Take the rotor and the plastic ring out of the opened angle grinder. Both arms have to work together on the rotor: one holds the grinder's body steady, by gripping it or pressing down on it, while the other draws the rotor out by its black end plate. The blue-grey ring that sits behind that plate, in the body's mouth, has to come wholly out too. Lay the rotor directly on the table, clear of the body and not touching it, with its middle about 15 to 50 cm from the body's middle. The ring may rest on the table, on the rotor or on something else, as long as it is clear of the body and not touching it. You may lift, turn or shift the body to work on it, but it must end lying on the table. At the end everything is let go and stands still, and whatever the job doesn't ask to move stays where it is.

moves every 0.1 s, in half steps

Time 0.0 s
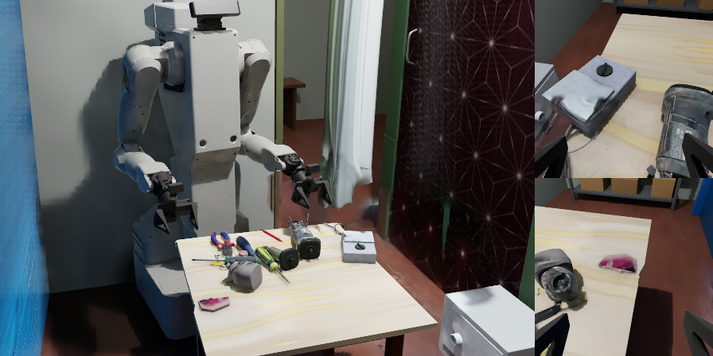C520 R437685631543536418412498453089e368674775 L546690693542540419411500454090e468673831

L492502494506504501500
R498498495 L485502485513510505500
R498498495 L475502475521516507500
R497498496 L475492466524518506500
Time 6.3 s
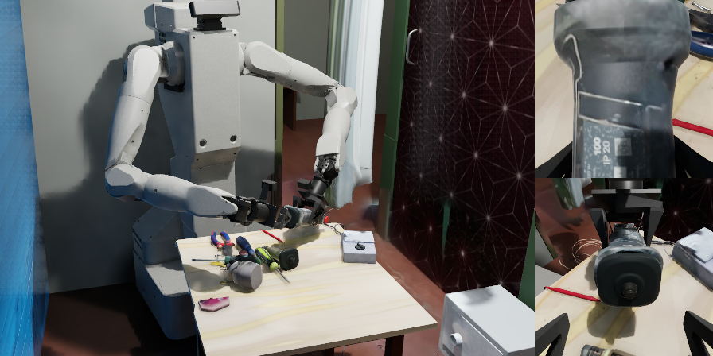C520 R510685661554541574580501440089e387664676 L528701685454565440420498560064e575630819

R513504514 L499478486
R515504515e500492491 L502486492
R516506517e499492488 L501492494
R509506514 L500494496
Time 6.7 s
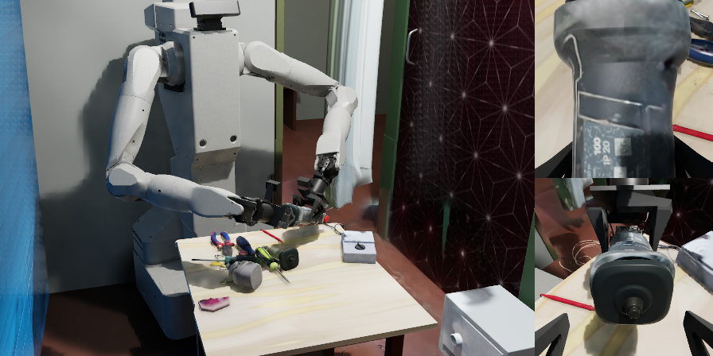C520 R513687666553540574581502441089e388664676 L528700684453564439420499560064e575630818

R504500497 L499496497
R500498496
hold
hold
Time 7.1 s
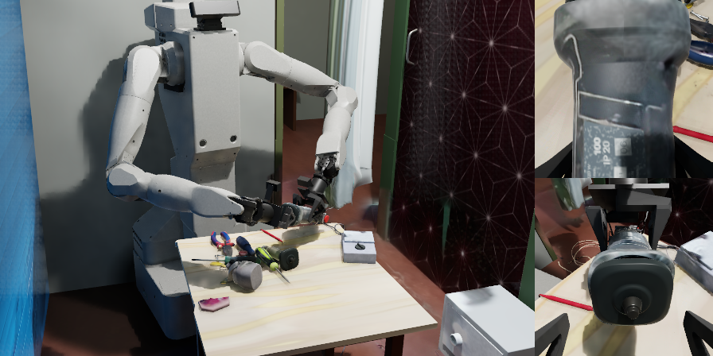C520 R513687665554540574580501441089e388664676 L528699684453564439420499560064e575630818

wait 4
R510500503
R516498508
R520498513
R515498510
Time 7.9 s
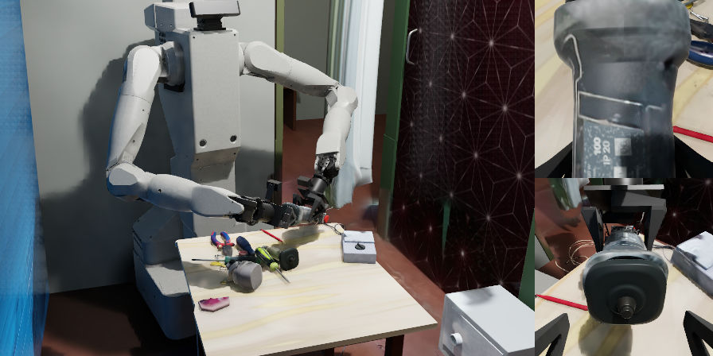C520 R514686665555540573580500440089e388664676 L528699684453564439420499560064e575630818

R517500516
R515504519
R513506518e506498497
R513506518e505498496
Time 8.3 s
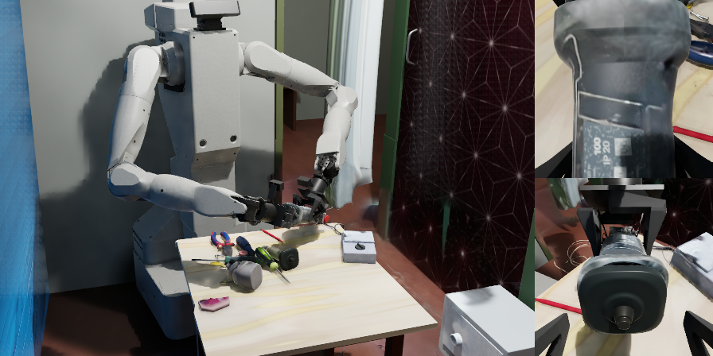C520 R516688668554541574580501441089e389664676 L528699684453564439420499560064e575630818

R509502514
R509500509
R509500509
R507500508
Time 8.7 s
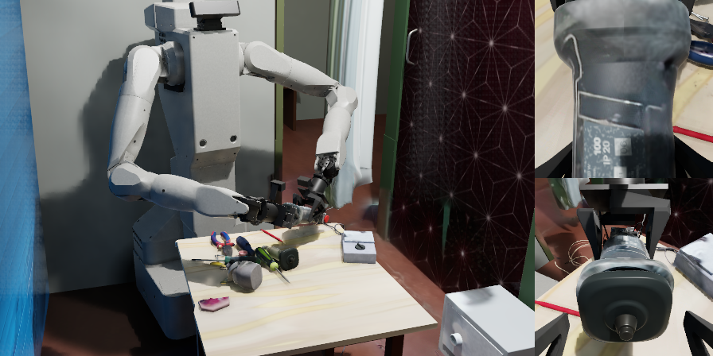C520 R517688668554541573580500440089e389664675 L528699684453564439420499560064e575630818

R505500507
R505500507
R505500507
R503500506
R504500505
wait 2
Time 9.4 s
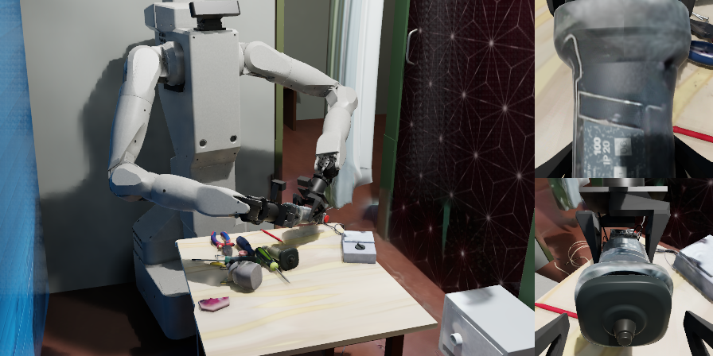C520 R517688668554541573580500440089e390664676 L528699684453564439420499560064e575630818

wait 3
R499498502
R500498504
hold
hold
R500498500500500500483
R500498500500500500483
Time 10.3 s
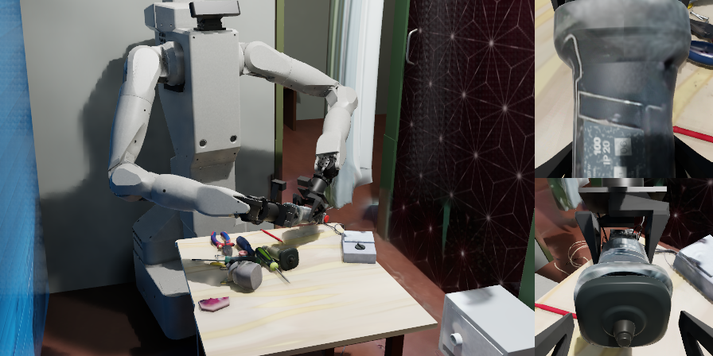C520 R517688668554541573580501440077e390664676 L528699684453564439420499560064e575630818

R499498502500500500491
hold
hold
hold
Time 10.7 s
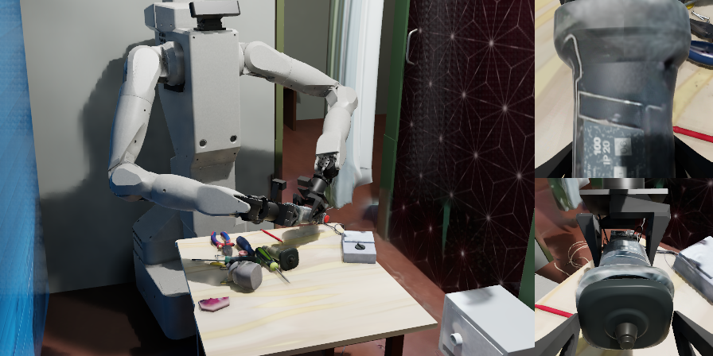C520 R518687669554541573580500440072e390664676 L528699684453564439420500560064e575630818

R503504504
R505506507
R509508509
R510508515
R511506513
R507504508
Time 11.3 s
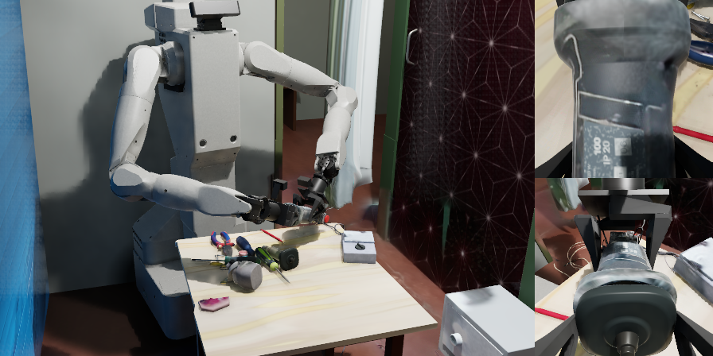C520 R519688670555540573580500440072e390664676 L528699684454564438420500560064e575630818

R504502505500500500460
R504502505500500500460
R504502505500500500460
R504502505500500500460
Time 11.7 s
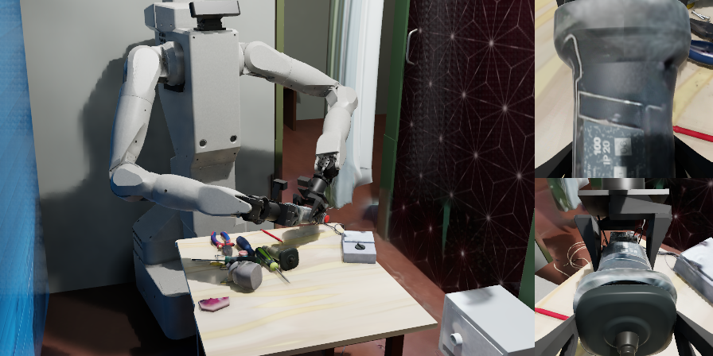C520 R519688670555540573580500440072e390664676 L528699684454564438420500560064e575630818

R504502505500500500460
R488488484
R473476465498502499490
R475480466
R469476461498504499490
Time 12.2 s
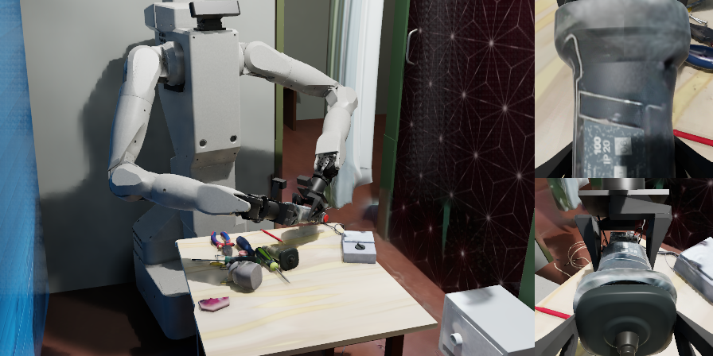C520 R518687669555541573580500440072e389664676 L527698683453563438420499560064e575630818

R463474451 L505504503
R462474448498506499490 L509508505
R463474446 L510514507
R466478445498506499490 L516522513507498495490
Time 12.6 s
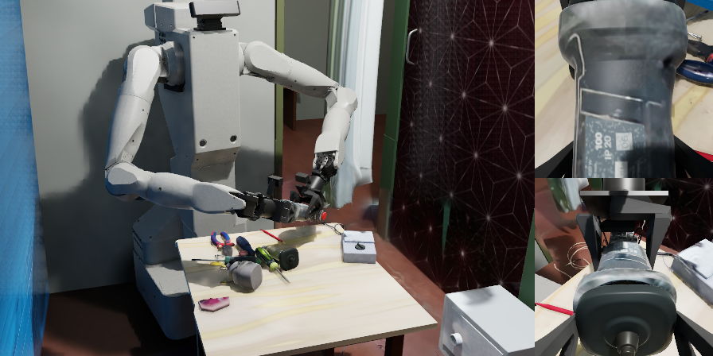C520 R515684667556540573580499440072e387663675 L525695681450559436421499561064e575631817

R468482449 L518526517509496496490
R469482447 L522530518510496494490
R469484447497506501490 L521532520510498494490
R470484445497506501490 L522534523510498494490
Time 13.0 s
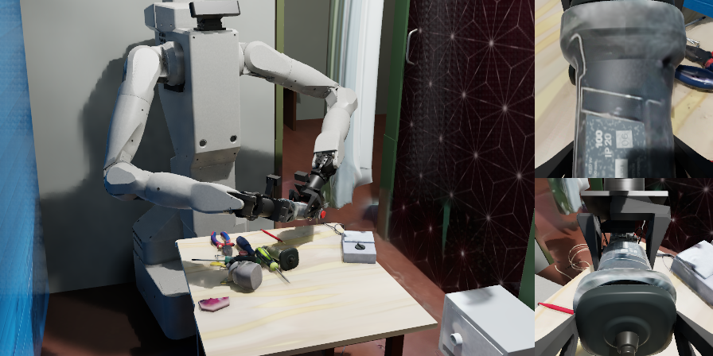C520 R514683666556539573580499440072e386663674 L524693680450558436421499561064e575631817

R468484445496506503490 L523536521511498492490
R468486445496506503490e473478474 L524536522511498492490
R468484445496506503490 L526538523511496492490
R468484442495506502490 L526538523512496490490
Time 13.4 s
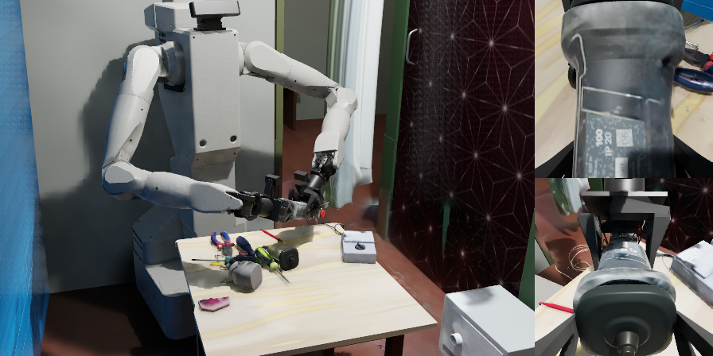C520 R513682666556539573580499439072e385662673 L523693680449557435421499561064e575631817

R468484442495506502490 L525540525514498491490
R469484440496506503490 L527540526512498490490
R475484450 L523532521509496496490
R489482478 L508516511
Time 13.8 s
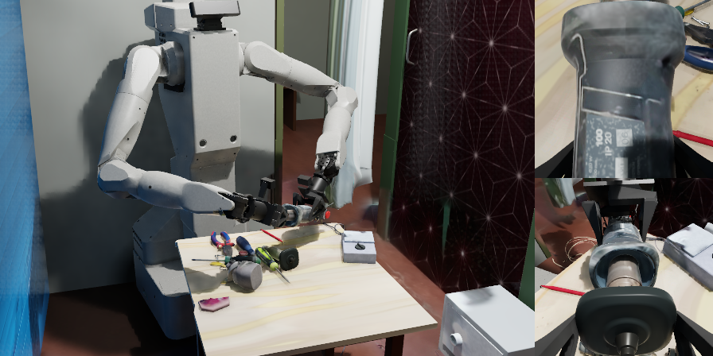C520 R509683658557543570577501436072e382660671 L528698683453562438420500560064e575630818

R493480492 L497508505
R495480493 L498506504
R495480493 L498504504
R498482495 L498504504
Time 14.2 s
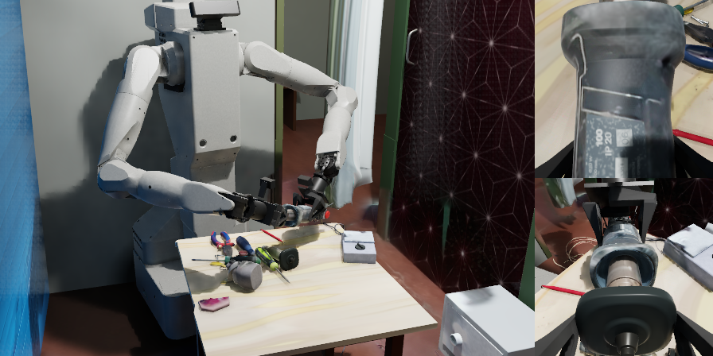C520 R509682657557542570577501437072e382660671 L528698683453563438420499560064e575630818

R499484497 L499504502
R499488497 L499504502
R499492497 L499504502
R500494500 L501504503
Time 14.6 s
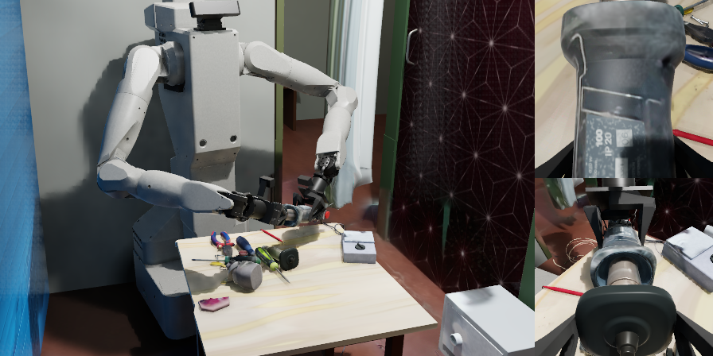C520 R508681657557542570577500437072e382660671 L528698683453563438420499560064e575630818

R500496500
hold
hold
hold
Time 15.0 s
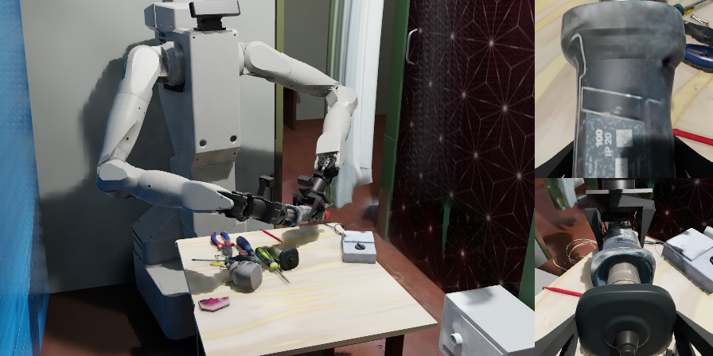C520 R508681657557541571578500437072e382660670 L528698683453563438420499560064e575630818

hold
R491498486500496500490 L498500499496500503490
R480498474502494501490 L500500500493500505490
R466490453501494503490 L501498498490500506490
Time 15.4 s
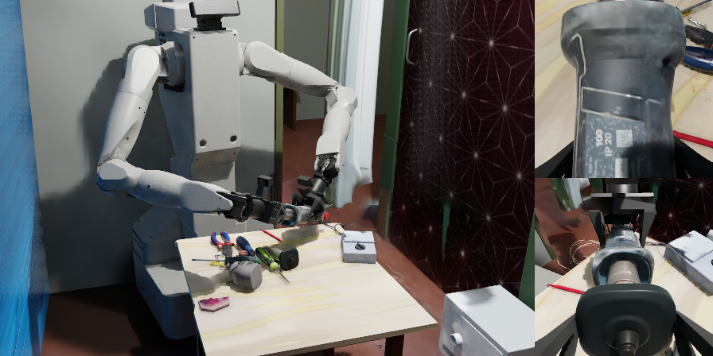C520 R506679655555540573580500440072e382658669 L527699684452561437420499560064e575630819

R457486441 L504498497490500506490
R470494454 L503494495493500505490
R468494453e478468470 L501490494
R462494452e475464466 L500488491
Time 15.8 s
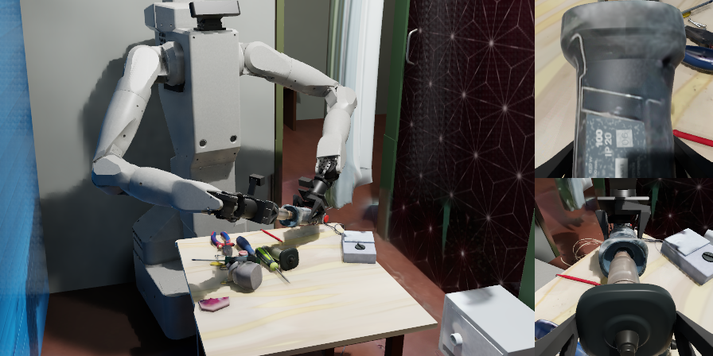C520 R500675647554539574581500441072e380654665 L528700684451559435420499560064e574630820

R468494458 L500486491
R465490443497504505490 L499486493
R464486440 L501488494
R471494457e484470475 L500492496
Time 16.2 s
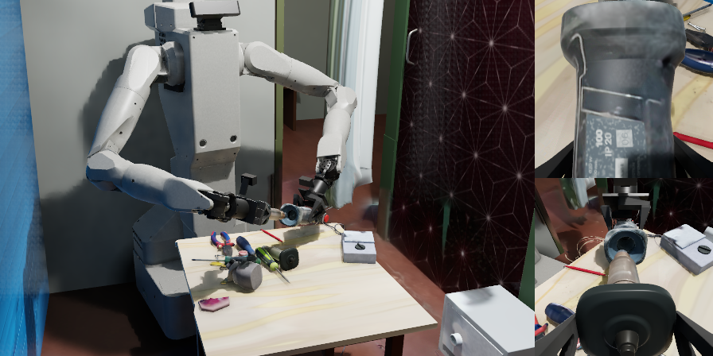C520 R494671638554540574581501441072e377650661 L528699684450558435420499560064e574630820

R501498448498516504490e490472476 L497494496
R521500432497526505490 L499496497
R519504442500522504490 L501496498
R534508457500522504490 L501496498
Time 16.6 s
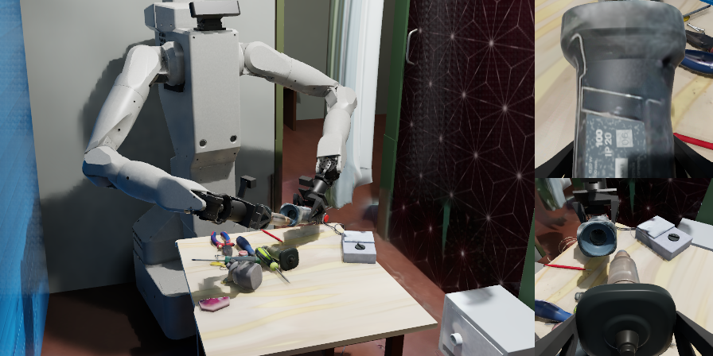C520 R496670627563541566572501430072e377646657 L527699684450557435420499560064e574630820

R558514468500526504490
R564518473498526504490
R562516474499524502490
R563514468498528504490
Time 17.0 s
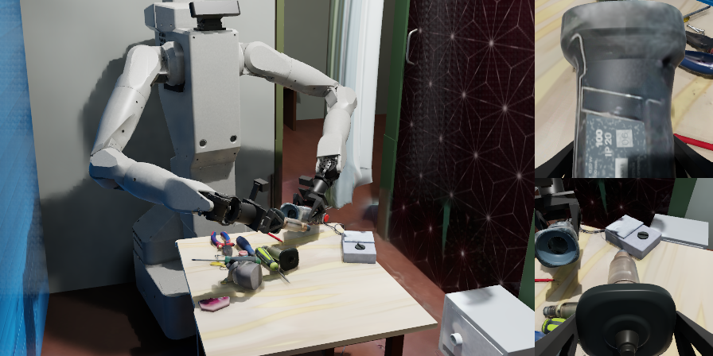C520 R508672620574542553557502418072e381647658 L527699684450557435420499560064e574630820

R557516465498526504490
R556518471498524504490
R563520470498526504490
R563520468498526504490
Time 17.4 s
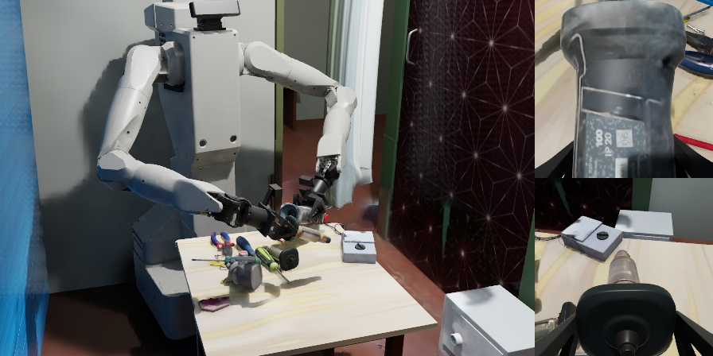C520 R519674612582544536540501408072e388649659 L527699684450557435420499560064e574630820

R559528475501522503490
R561536471498522504490
R563542468495524504490
R556550476498518504490
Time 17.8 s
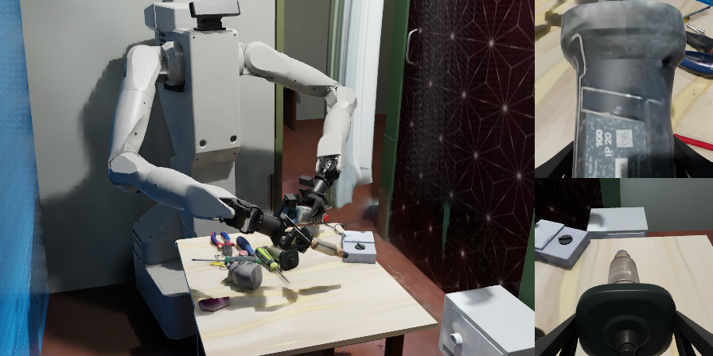C520 R529680606586546522524502403072e396651661 L527699684450557435420499560064e574630820

R553556481498514504490
R545556483498512504490
R542560484497510505490
R542564486496508503490
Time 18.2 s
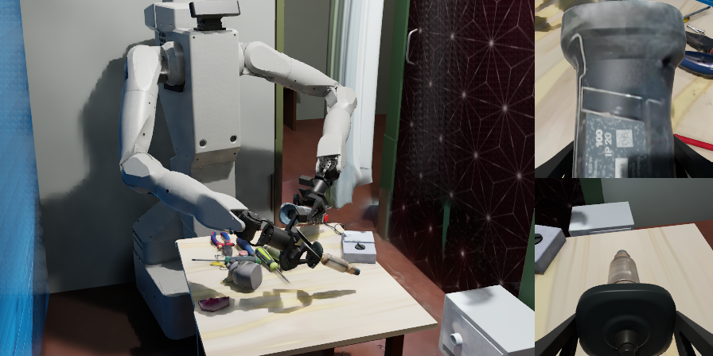C520 R536690601587547515515502401072e406652663 L527699684450557435420499560064e574630820

R540564489495506504490
R528568494497504505490
R516570500497502505490
R510550498
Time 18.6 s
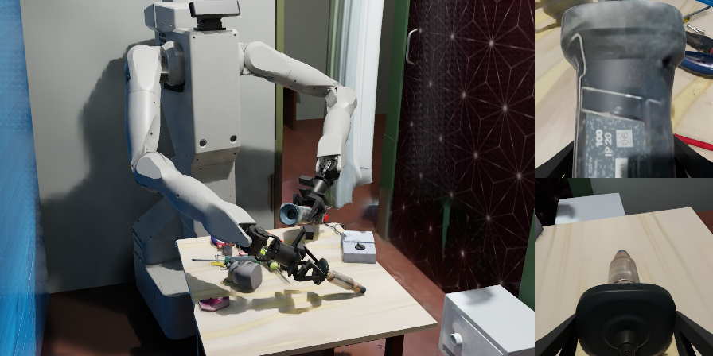C520 R539701598587548511511502401072e414652665 L527699684450557435420499560064e574630820

R499546502
R491548504496498507490
R487556507498498508490
R489550508497500510490e511510513
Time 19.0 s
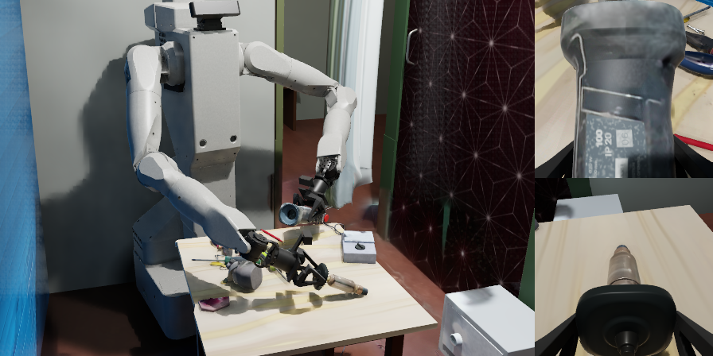C520 R539704597588546511511501401072e416652665 L527699684450557435420499560064e574630820

R489550508497500510490
R490550510498498508490
R489552512500498509490
R489548512499498511490
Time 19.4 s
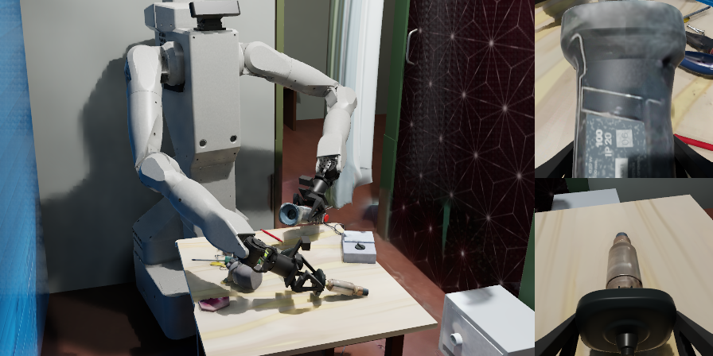C520 R538709597587548510510501401072e417652666 L527699684450557435420499560064e574630820

R489546512497498510490
R490544510498498508490
R491544513498498508490
R491542513499498511490
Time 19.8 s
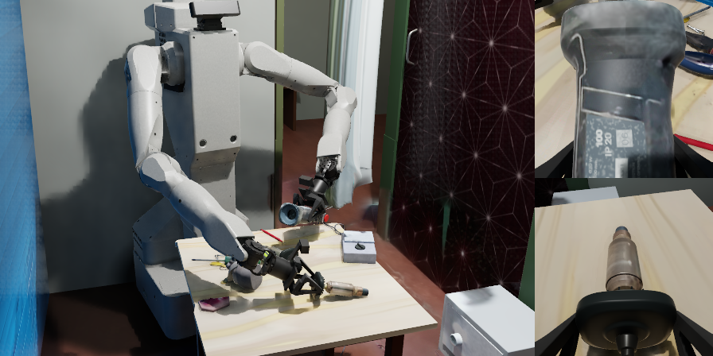C520 R537711597587548510510502401072e418652667 L527699684450557435420499560064e574630820

R492536511498498508519
R493532512498498508519
R495530513498498508518
R493532512498498508500
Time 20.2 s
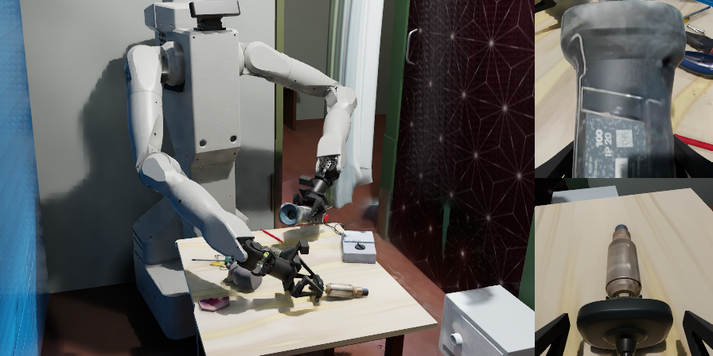C520 R537711597587548510510501401089e418653667 L527699684450557435420499560064e574630820

R493532512498498508500
R496524512499498506500
R496516507
R496510503
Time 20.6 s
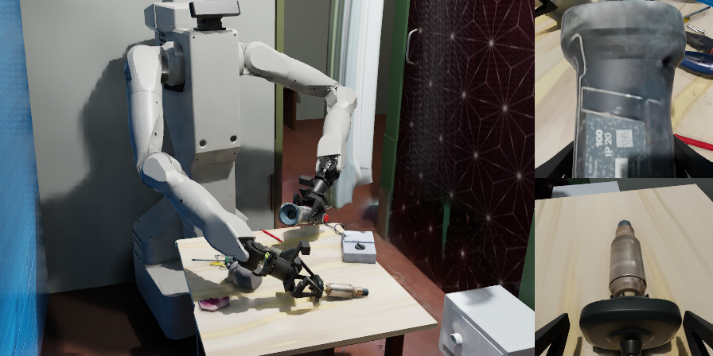C520 R537713598586549510511500401089e418653667 L527699684450557435420499560064e574630820

R497510501
R497506501
hold
hold
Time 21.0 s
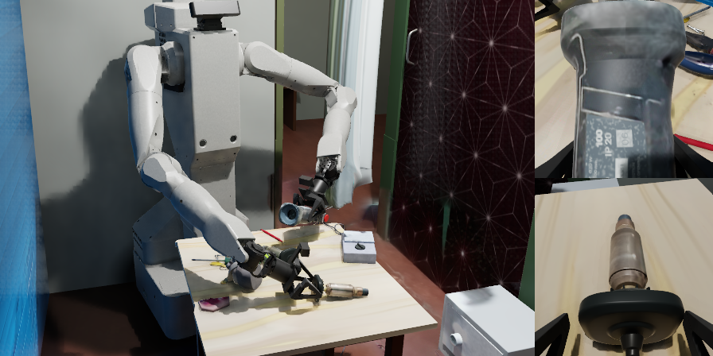C520 R536714598586550510511501401089e418653667 L527699684450557435420499560064e574630820

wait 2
R488476498
R474452498
R462434500498496499500
R445436493500496500500
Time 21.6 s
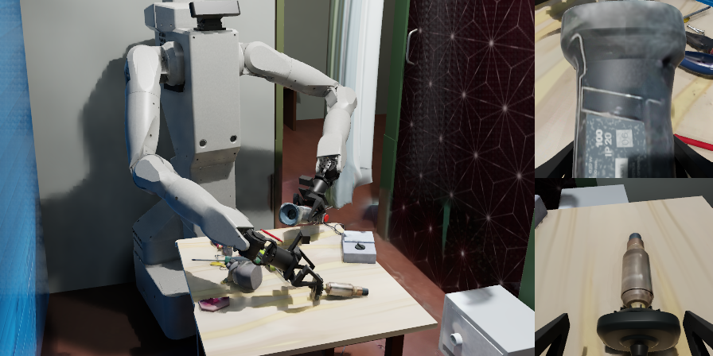C520 R535704601586550513514500401089e411654666 L527699684450557435420499560064e574630820

R442440494500496500500
R451450519500486500500
R460456545501478498500
R466460550500476496500
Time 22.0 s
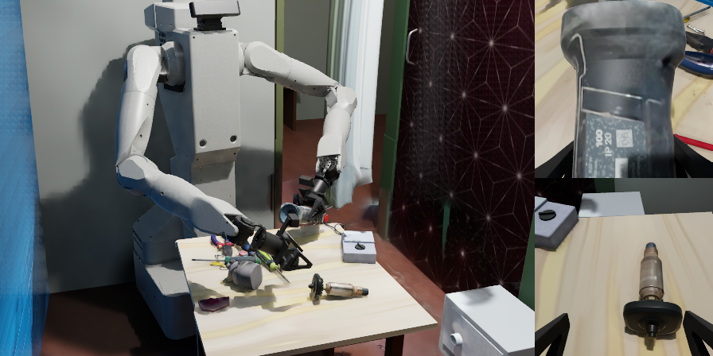C520 R528693607584549522525500403089e400654664 L527699684450557435420499560064e574630820

R467466553500474496460
R465470554501474498460
R467468548501476498460
R469466549502476496460 L501500503
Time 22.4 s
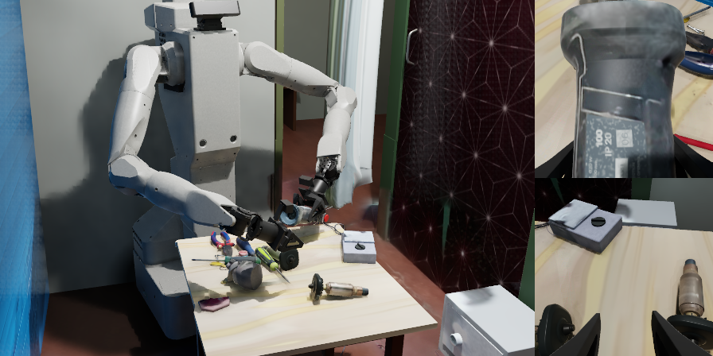C520 R524687619580547538543501410032e394654664 L527699684450557435420499560064e574630820

R468470555502474496460e474502502
R470478552501476498476
R471486555501474498500
R466486555499472497500
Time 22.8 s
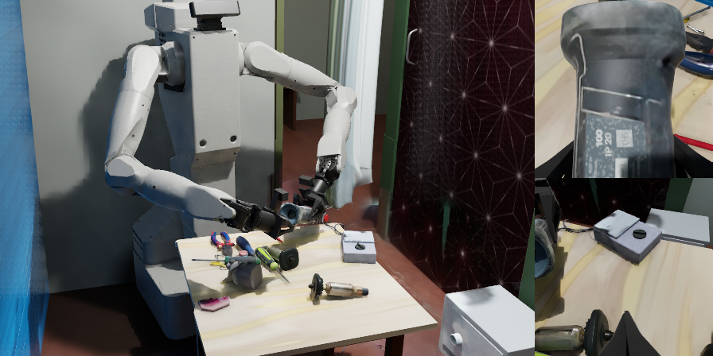C520 R519682632572544554559501419000e391654664 L527698684450557435420499560064e574630820

R468486547499476497500
R472488548502478496500
R472492557504474497500
R472496557503476499500
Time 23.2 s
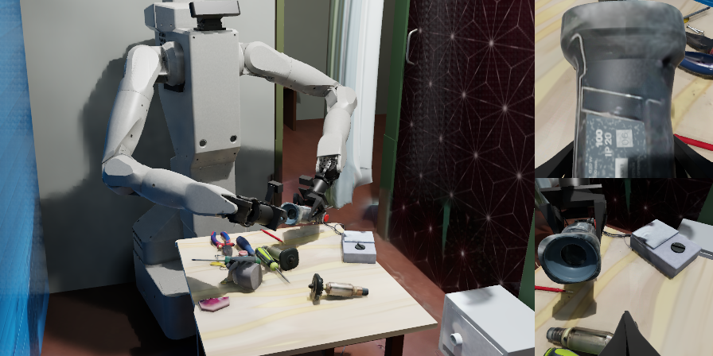C520 R515680644562542566573501431000e388655664 L527698684450557435420499560064e574630820

R481504560501482498500
R487506559501486498500
R488512557501486498500
R488510535503490499500
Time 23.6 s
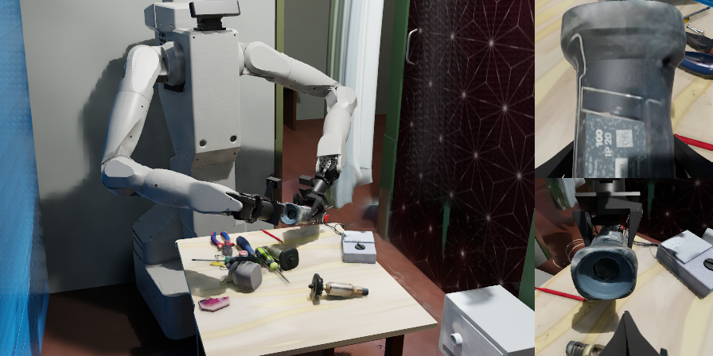C520 R513681656555541573580501439000e387656666 L527698684450557435420499560064e574630820

R497508523
R505510521
R506510523
R503510520
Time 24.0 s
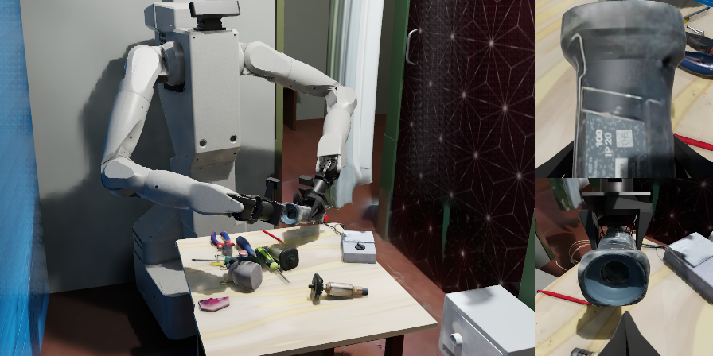C520 R513683659555540574580501440000e386657667 L527698684450557435420499560064e574630820

R503508520
R505506516
R505504516
R505504516
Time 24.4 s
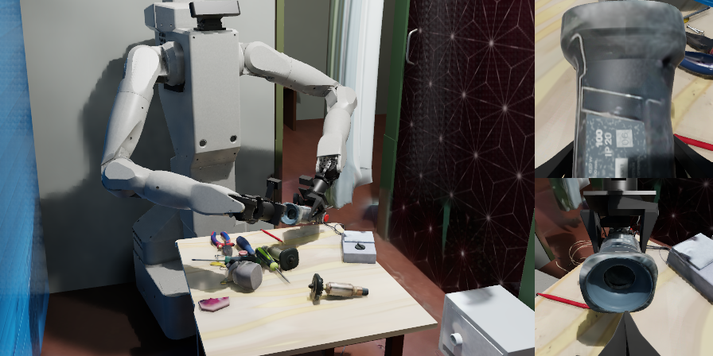C520 R514684662555540574580500440000e386658668 L527698684450557435420499560064e574630820

R505506516
R503506511
R503502506
hold
